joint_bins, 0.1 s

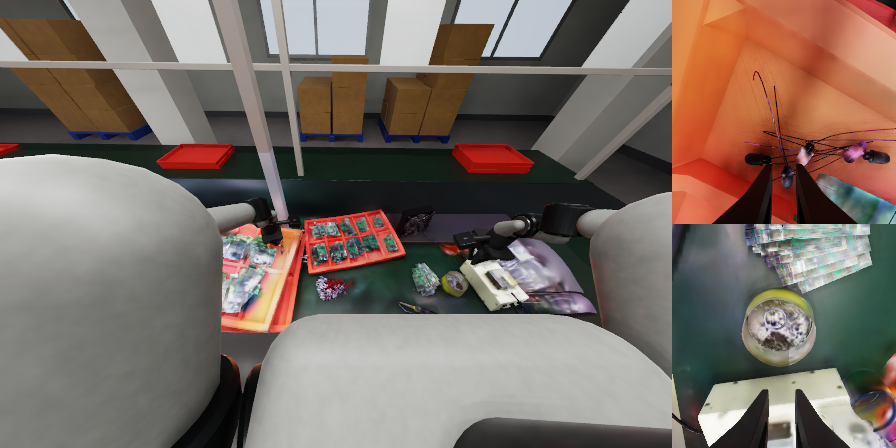R joints -33 92 -50 -115 -2 8 -56, 389 -373 173, 0 10 -100, 100 2 0, 14. L joints -43 46 -59 -82 -1 39 -47, 526 288 89, 11 -1 -99, -93 -35 -10, 12. Torso joints 660. Base. Camera 63 61 669, 70 -1 -72, 0 -100 1

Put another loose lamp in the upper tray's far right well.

128 128 128 128 128 128 128 41 127 129 128 127 128 128 128 40 128 128 128 128
